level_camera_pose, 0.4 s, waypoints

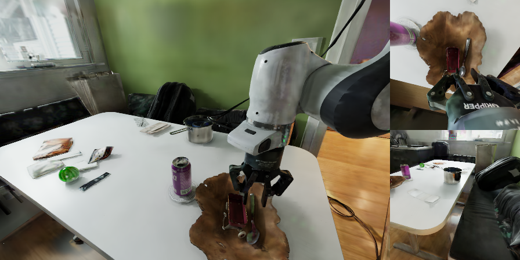R 139 339 295, -3 100 -5, 98 3 -17, 42. Camera 447, -1 43 90, 100 3 0
R535585324497600495598503483042

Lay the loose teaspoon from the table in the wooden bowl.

R540564325500600499599500486087
